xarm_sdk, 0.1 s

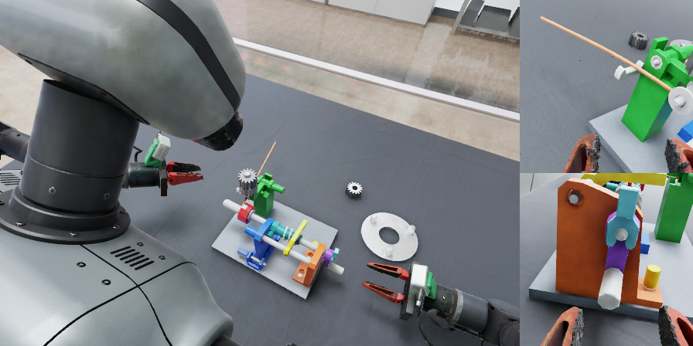R 338 -273 79, -9 99 -7, 99 10 12, 32. L 340 173 146, 69 -69 -24, -64 -73 23, 28. Camera 4 -197 696, 57 33 -76, 50 -87 0
right.set_servo_cartesian([338.1, -272.5, 79.4, 122.1, -81.9, 153.3])
right.set_gripper_position(323)
left.set_servo_cartesian([340.1, 173.4, 146.0, 135.6, -70.5, 1.2])
left.set_gripper_position(283)

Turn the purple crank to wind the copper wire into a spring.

right.set_servo_cartesian([331.3, -267.0, 57.0, 132.4, -88.9, 137.9])
right.set_gripper_position(314)
left.set_servo_cartesian([340.2, 173.6, 145.8, 135.7, -70.5, 1.2])
left.set_gripper_position(284)
